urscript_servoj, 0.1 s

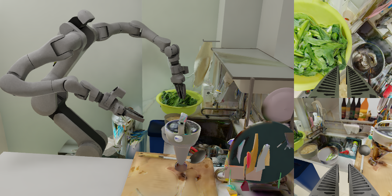R joints -115 -25 18 -161 28 -38 -3, 357 -205 210, 82 22 -53, 26 -97 0, 29. L joints -49 56 118 -97 -171 1 59, 589 269 170, 24 1 -97, 68 -71 16, 20. Camera 519 -1485 796, -10 93 -34, 99 10 0
servoj([-2.0150, -0.4312, 0.3148, -2.8159, 0.4907, -0.6568, -0.0585]) # right
rq_move(194) # right
servoj([-0.8502, 0.9809, 2.0590, -1.6859, -2.9866, 0.0226, 1.0245]) # left
rq_move(212) # left

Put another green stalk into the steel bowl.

rq_move(191) # right
servoj([-0.8507, 0.9897, 2.0577, -1.6785, -2.9913, 0.0210, 1.0265]) # left
rq_move(208) # left
